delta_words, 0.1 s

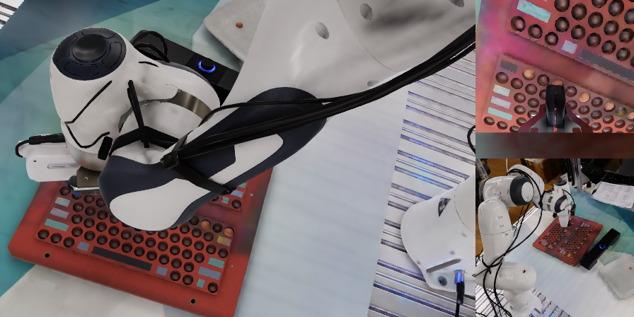R -84 690 304, -1 100 0, 99 1 15, 0. Camera 733, 15 87 48, 98 -18 0

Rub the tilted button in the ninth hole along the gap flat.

R right 30 up 25 near 6 ccw 2 tipright 1
